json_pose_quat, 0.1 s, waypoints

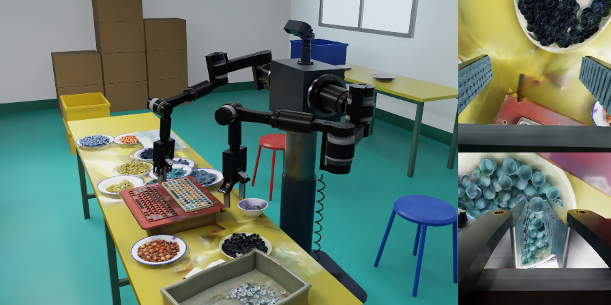R 582 -204 65, 9 -11 -99, 83 56 1, 14. L 409 264 153, 0 1 -100, 83 56 0, 83. Camera 945 1677 899, -32 -88 -34, -94 34 0
{"right": {"position": [0.582, -0.204, 0.065], "rotation": [0.063, 0.470, 0.880, -0.027], "gripper": 0.014}, "left": {"position": [0.409, 0.264, 0.153], "rotation": [0.001, -0.471, -0.882, -0.003], "gripper": 0.083}}

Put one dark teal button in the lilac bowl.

{"right": {"position": [0.582, -0.203, 0.065], "rotation": [0.060, 0.469, 0.881, -0.025], "gripper": 0.010}, "left": {"position": [0.409, 0.265, 0.153], "rotation": [0.001, -0.473, -0.881, -0.003], "gripper": 0.084}}
